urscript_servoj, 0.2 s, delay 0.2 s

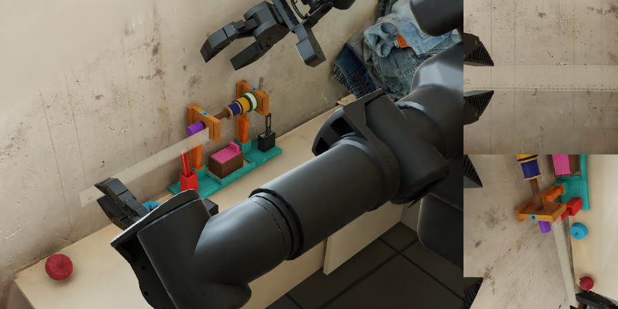R joints -87 -33 81 -105 32 -10 58, 523 107 306, 52 53 -67, -17 83 53, 108. L joints -29 97 -75 -129 3 36 52, 461 419 178, 100 5 2, 2 1 -100, 33. Camera -318 775 904, 60 -51 -61, -65 -76 0
servoj([-1.5265, -0.5837, 1.4055, -1.8335, 0.5600, -0.1715, 1.0061]) # right
rq_move(0) # right
servoj([-0.5106, 1.6873, -1.3177, -2.2588, 0.0541, 0.6284, 0.9144]) # left
rq_move(177) # left

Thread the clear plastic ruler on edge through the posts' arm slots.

servoj([-0.5118, 1.6653, -1.3124, -2.2931, 0.0528, 0.6817, 0.9085]) # left
rq_move(201) # left
